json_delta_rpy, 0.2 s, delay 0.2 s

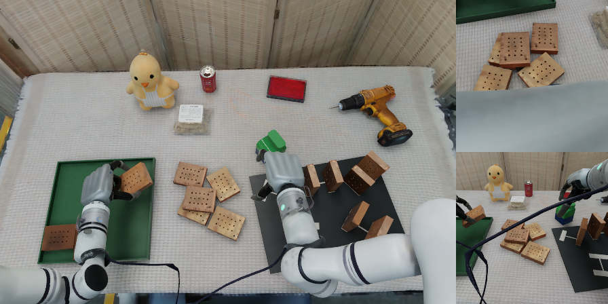R 455 -94 161, 12 65 -75, 98 -20 -2, 91, tips -23 73 143, -26 152 150, -37 81 95, -41 87 70, -53 92 57. L 479 242 107, 34 -61 -72, 89 45 3, 64, tips 0 83 133, 14 139 149, 23 82 97, 37 84 82, 59 86 88. Camera 197 -27 902, 41 1 -91, -3 -100 -2

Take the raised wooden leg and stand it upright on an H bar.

{"right": {"position": {"x": 1.7, "y": 17.5, "z": 8.3}, "rotation": {"roll": 1.8, "pitch": -0.8, "yaw": 1.7}, "grip": 0.93}, "left": {"position": {"x": -2.2, "y": -25.1, "z": 9.7}, "rotation": {"roll": -2.0, "pitch": -0.7, "yaw": -4.1}, "grip": 0.19}}
